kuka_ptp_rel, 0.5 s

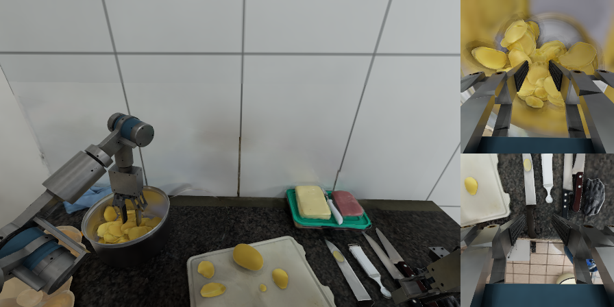R joints 158 -50 -100 -125 95 149 67, 289 -388 140, 26 0 -97, 0 -100 1, 52. L joints -149 -92 125 -62 -23 116 -25, 582 329 72, 1 14 -99, -11 -98 -14, 40. Torso joints 62. Base. Camera 43 4 641, 87 -2 -50, -2 -100 0

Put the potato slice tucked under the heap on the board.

R: GRIP(54.0)
L: PTP_REL {A1 -1.23, A2 -0.16, A3 0.00, A4 2.61, A5 -0.13, A6 -0.99, A7 0.66}
L: GRIP(24.6)
